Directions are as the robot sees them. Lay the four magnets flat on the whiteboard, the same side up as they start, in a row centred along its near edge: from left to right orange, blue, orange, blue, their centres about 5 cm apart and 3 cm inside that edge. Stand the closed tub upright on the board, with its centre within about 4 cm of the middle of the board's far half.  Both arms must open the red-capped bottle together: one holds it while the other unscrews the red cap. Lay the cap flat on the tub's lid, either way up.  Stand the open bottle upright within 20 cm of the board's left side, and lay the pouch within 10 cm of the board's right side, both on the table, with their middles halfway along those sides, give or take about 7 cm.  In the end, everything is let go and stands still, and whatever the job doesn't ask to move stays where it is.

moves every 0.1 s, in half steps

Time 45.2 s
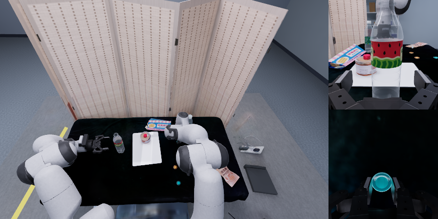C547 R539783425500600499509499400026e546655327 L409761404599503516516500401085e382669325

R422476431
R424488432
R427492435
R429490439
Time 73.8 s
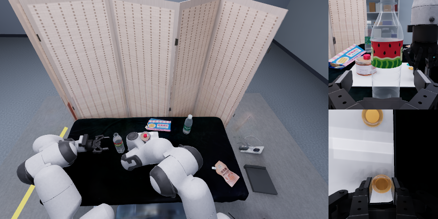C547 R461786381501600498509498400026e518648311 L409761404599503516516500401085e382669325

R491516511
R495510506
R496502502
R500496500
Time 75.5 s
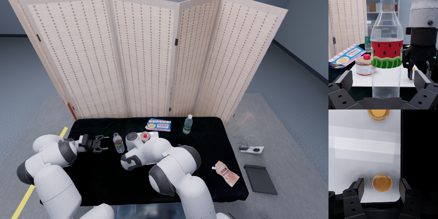C547 R459788383500600499509499400050e517650313 L409761404599503516516500401085e382669325

R505500497
R504500498
hold
hold
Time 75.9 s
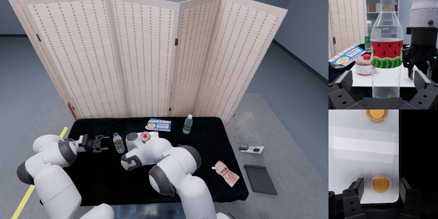C547 R460787382501600499509499400050e518649312 L409761404599503516516500401085e382669325

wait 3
R505482497
R509462495
R535458482
R558462469
R579476455
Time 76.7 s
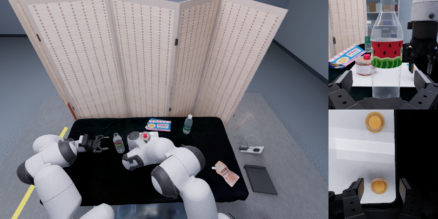C547 R464783381501600500508500400050e521646310 L409761404599503516516500401085e382669325

R590488451
R590496451
R590498451
R587498451
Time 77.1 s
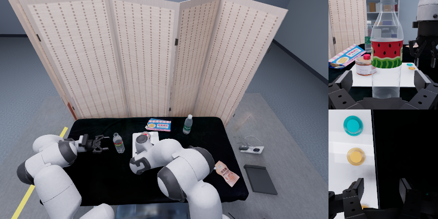C547 R478782375501600499507499400050e526640306 L409761404599503516516500401085e382669325

R586496453
R584494454
R583494456
R585494457
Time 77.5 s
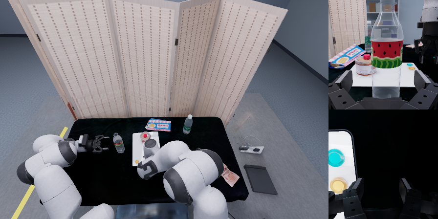C547 R491783368502600499508499400050e532635302 L409761404599503516516500401085e382669325

R585494457
R586494459
R586494459
R588494460
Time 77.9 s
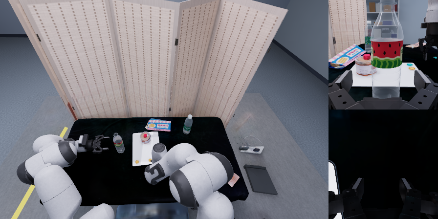C547 R503783361502600499509499400050e537632298 L409761404599503516516500401085e382669325

R587494461
R587494461
R587494461
R588492463
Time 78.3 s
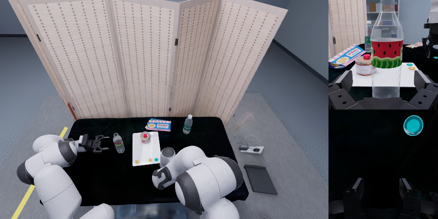C547 R516784355502600499509499400050e541629294 L409761404599503516516500401085e382669325

R588492463
R586492466
R579492468
R561492477
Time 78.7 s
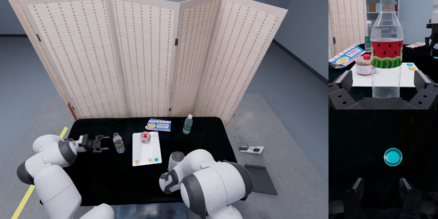C547 R528784349502600499509498400050e545627290 L409761404599503516516500401085e382669325

R549500483
R540506488
R535510492
R531512494
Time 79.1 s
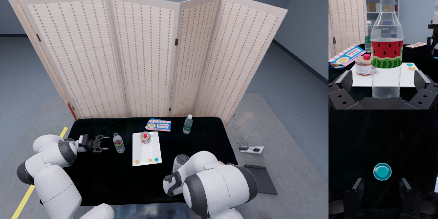C547 R534784346501600499510499400050e547626288 L409761404599503516516500401085e382669325

R524514499
R518518504
R512522507
R511526509
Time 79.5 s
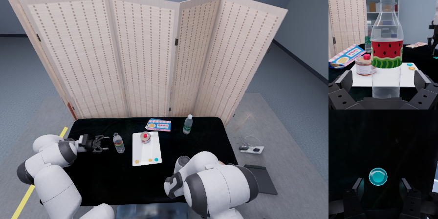C547 R536785344501600500510500400050e547626288 L409761404599503516516500401085e382669325

R511532509
R513530510
R511526511
R510520513
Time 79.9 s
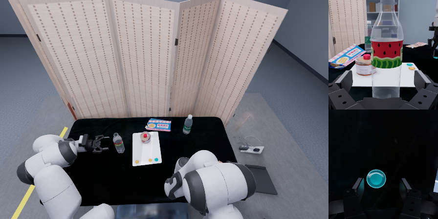C547 R536787343501600500510500400050e547627291 L409761404599503516516500401085e382669325

R510516516
R510514516
R510514516
R509514515
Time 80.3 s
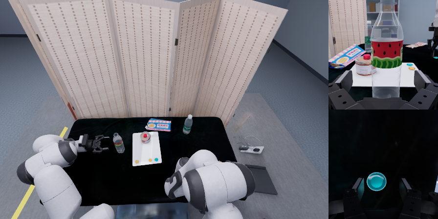C547 R537788344500600500509500400050e547628292 L409761404599503516516500401085e382669325

R503512512
R498508509
R496504505
R496500502
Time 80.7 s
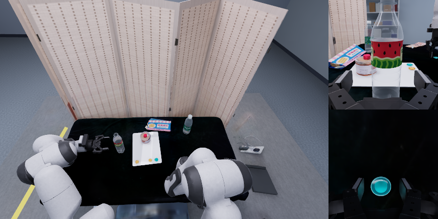C547 R538790346500600499509499400050e546629295 L409761404599503516516500401085e382669325

R496496499
R497494498
R498494496
R500494497
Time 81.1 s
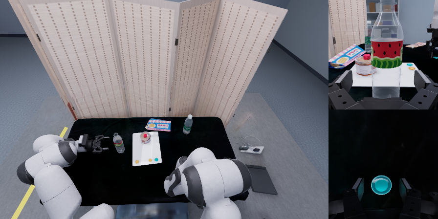C547 R537790346500600499510499400050e546629295 L409761404599503516516500401085e382669325

R501494498
R501494498
R501494498
R500494497
R500494497
R500494497
R500494497
R501496496
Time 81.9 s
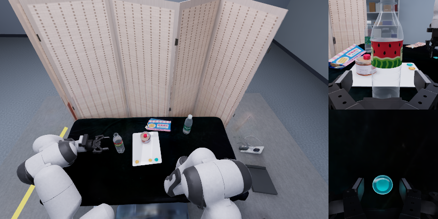C547 R537789346500600500510500400050e546629295 L409761404599503516516500401085e382669325

R502498494
R501500496
R501500496
R501500498498500499462
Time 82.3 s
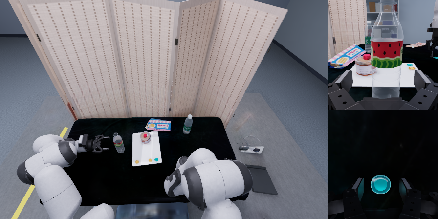C547 R537789345500600500510499400049e546629294 L409761404599503516516500401085e382669325

R500500500498500499462
R500500500498500499464
R500500500497500500478
R498502499499500502486
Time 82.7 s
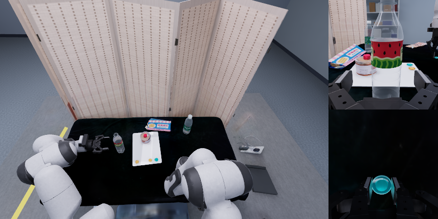C547 R537789345501600499510499400026e546629294 L409761404599503516516500401085e382669325

R499502502500502500486
R499502502500502500486
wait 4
R496482505
R493462505
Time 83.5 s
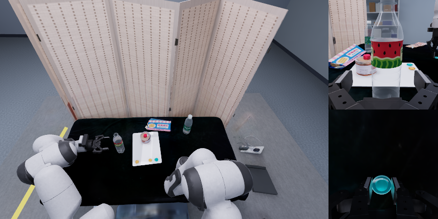C547 R537789345501600499509499400026e546628293 L409761404599503516516500401085e382669325

R475448516
R458438528
R436450539
R423466543
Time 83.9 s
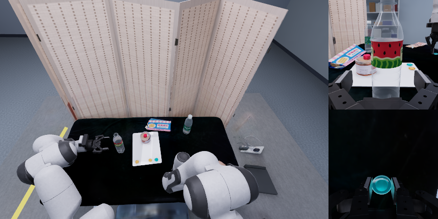C547 R532781349500600499508499400026e547626287 L409761404599503516516500401085e382669325

R416486546
R416500546
R418510550
R419518551
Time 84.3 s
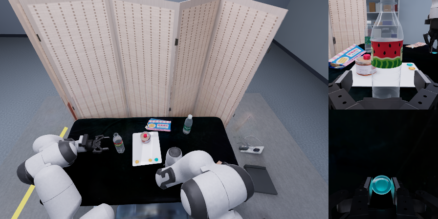C547 R520778355500600500508500400026e544626287 L409761404599503516516500401085e382669325

R419524554
R418526555
R418526555
R419524558
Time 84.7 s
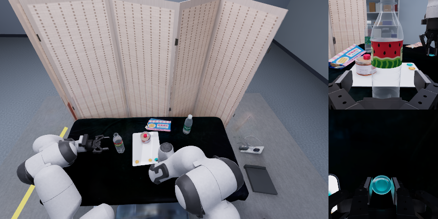C547 R508778362499600500507500400026e540629293 L409761404599503516516500401085e382669325

R419524558
R419522558
R419522558
R420524556
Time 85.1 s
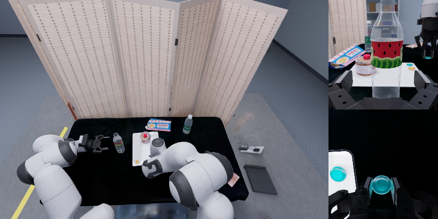C547 R496778369499600499507500400026e535632298 L409761404599503516516500401085e382669325

R419524558
R420524559
R420524559
R425524556
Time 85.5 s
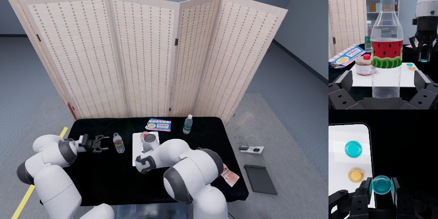C547 R484779376499600499507499400026e531637303 L409761404599503516516500401085e382669325

R443524547
R453528540
R463532534
R467532532
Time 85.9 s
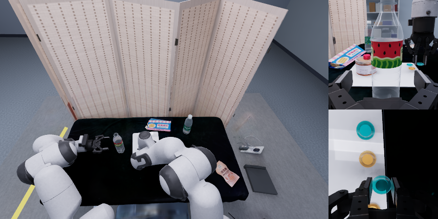C547 R477780380499600499507499400026e527640307 L409761404599503516516500401085e382669325

R471532528
R479528524501496496490
R485530519501496496490
R492532514501496496490
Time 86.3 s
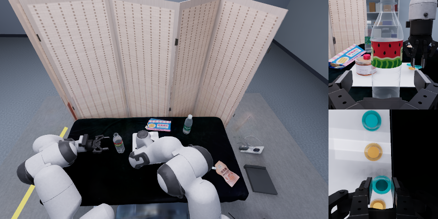C547 R474782382498600498508499400026e525643310 L409761404599503516516500401085e382669325

R494534513501496496490
R494536511501496496490
R493538512501496496490
R493532512502496497490
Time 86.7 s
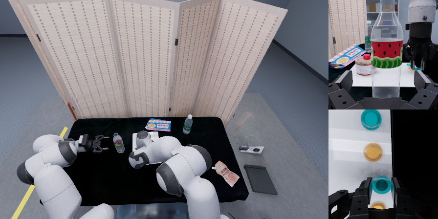C547 R474784382499600497508497400026e525644311 L409761404599503516516500401085e382669325

R493528512502496497490
R494522513504496495490
R494518513505496497490
R494518513505496497490
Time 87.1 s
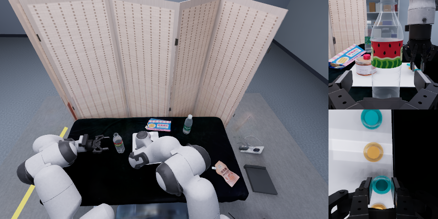C547 R473785382499600497508497400026e524645312 L409761404599503516516500401085e382669325

R496518512
R496516512
R497514510
R499508507
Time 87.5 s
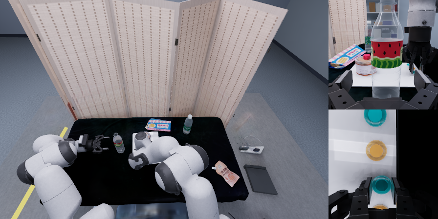C547 R473787383500600499509499400026e523647313 L409761404599503516516500401085e382669325

R502502504
R503498502
R503494500
R503494500
R503494500
R503494500
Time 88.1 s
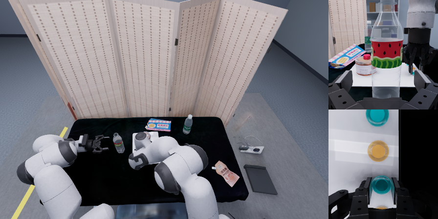C547 R473788384501600499509499400026e523647313 L409761404599503516516500401085e382669325

R503494500
R502496497
R501496496
R499496494
R501496496497500500524
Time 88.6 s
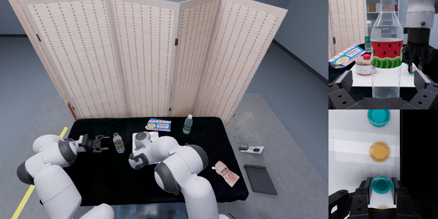C547 R473788385501600500509500400026e523647313 L409761404599503516516500401085e382669325

R501496496497500500524
R501498496497500500524
R502498494497500500514
R502500494
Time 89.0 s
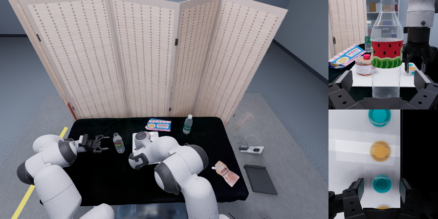C547 R473787385500600500509500400050e523647313 L409761404599503516516500401085e382669325

R502500494
R502500494
R501500496
hold
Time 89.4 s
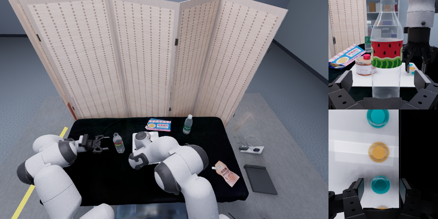C547 R473787384501600499509499400050e523647313 L409761404599503516516500401085e382669325

hold
hold
hold
R507480498500500500535
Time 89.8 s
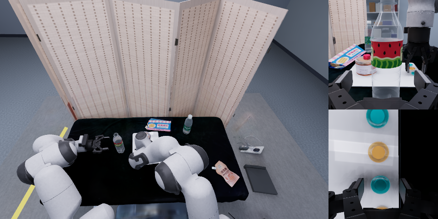C547 R473787384501600499509499400050e524646313 L409761404599503516516500401085e382669325

R512460497500500500535
R538456494500506500534
R563458488500512500522
R584472484500516500511
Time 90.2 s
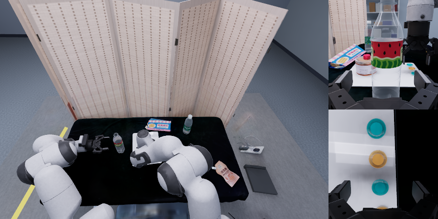C547 R476783384501600499507499400085e526644311 L409761404599503516516500401085e382669325

R597486480500518500500
R599494481502520501500
R596496484503520502500
R592498486505520504500
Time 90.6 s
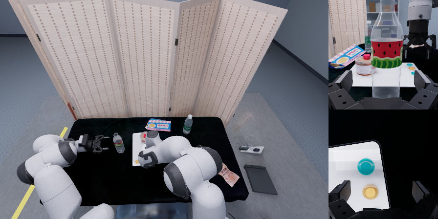C547 R493781381502600497496497400085e532638307 L409761404599503516516500401085e382669325

R592496486505520504500
R593494489505518504500
R593494489503518502500
R593494492505516504500
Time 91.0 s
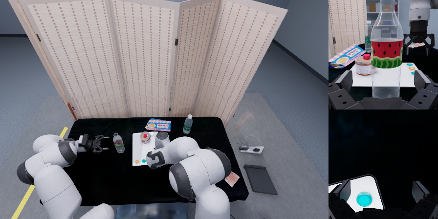C547 R508781379501600497486497401085e537635304 L409761404599503516516500401085e382669325

R593494492506516502500
R593494492506518502500
R591494491506518502500
R590492492506518502500
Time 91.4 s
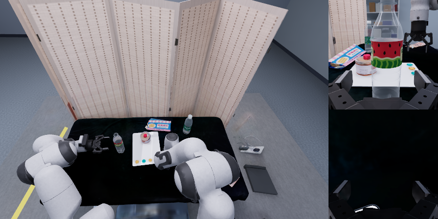C547 R522780376501600497476497403085e542633302 L409761404599503516516500401085e382669325

R592492493506516502500
R592492493506516502500
R593494495506516502500
R593494495506518502500
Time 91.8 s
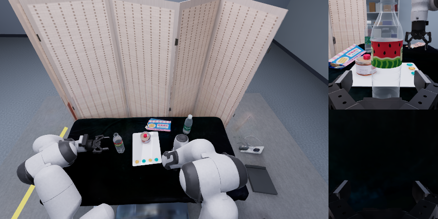C547 R536780374501600497467497406085e546631299 L409761404599503516516500401085e382669325

R593494495506518502500
R593494495506518502500
R593492495504518501500
R593492495504516501500
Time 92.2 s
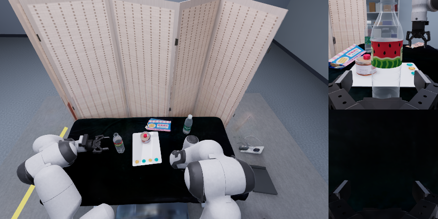C547 R551779372500600496458497409085e550630298 L409761404599503516516500401085e382669325

R593492495504516501500
R593494495506516502500
R593494495506518499500
R595494496506518499500
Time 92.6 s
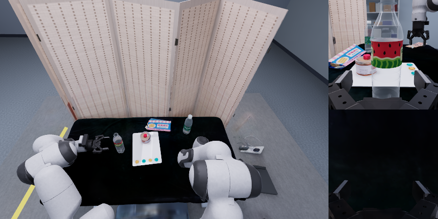C547 R565779370500600496450497414085e554629296 L409761404599503516516500401085e382669325

R595494496506518499500
R595494496506516499500
R596494497506516499500
R596492497506516499500
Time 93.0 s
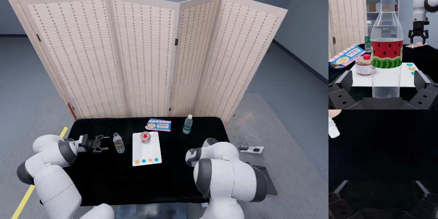C547 R579779368500600496442497419085e557629296 L409761404599503516516500401085e382669325

R597492500506518499500
R598492501506518499500
R600492505506518499500
R600494505504516498500
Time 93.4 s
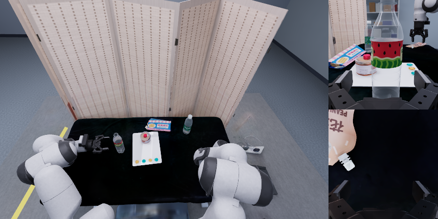C547 R593777365499600498434498425085e561629295 L409761404599503516516500401085e382669325

R603496505503516500500
R603500505501516498500
R604504503500518500500
R606508505500518500500
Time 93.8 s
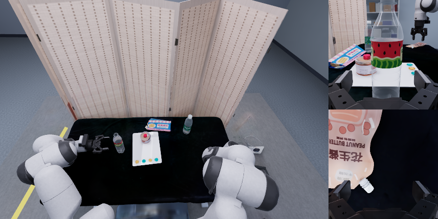C547 R607775363499600499427499432085e564630294 L409761404599503516516500401085e382669325

R602510507498516499500
R581512510498510499500
R570514512498510499500
R561514513498508499500
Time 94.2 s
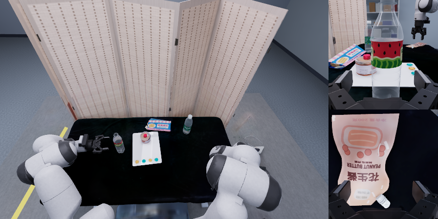C547 R617775362499600499422499437085e567631296 L409761404599503516516500401085e382669325

R558514513498508499500
R555514511498506499500
R550514511
R541518512
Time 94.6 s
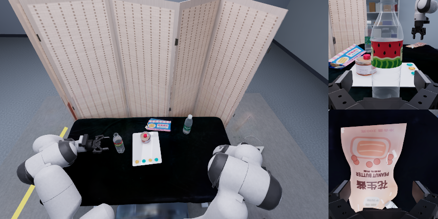C547 R622775361499600499420498440085e569632297 L409761404599503516516500401085e382669325

R534522512500502497500
R531526512
R530528514
R533530513
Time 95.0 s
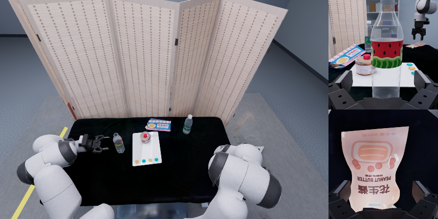C547 R623777361498600499419498441085e570633298 L409761404599503516516500401085e382669325

R533526516
R530522516
R528518519
R525514520
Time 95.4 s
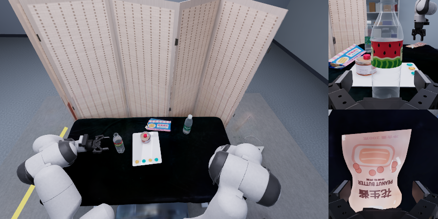C547 R625778360498600498419497441085e571634300 L409761404599503516516500401085e382669325

R522514520
R522514517
R519514515
R514512511
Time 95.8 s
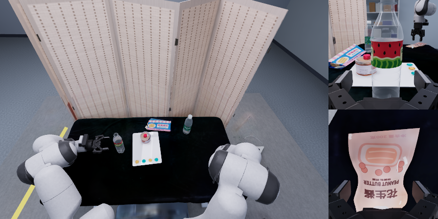C547 R627780362499600499419499441085e571635302 L409761404599503516516500401085e382669325

R508506506
R503500502
R500496500
R498494499
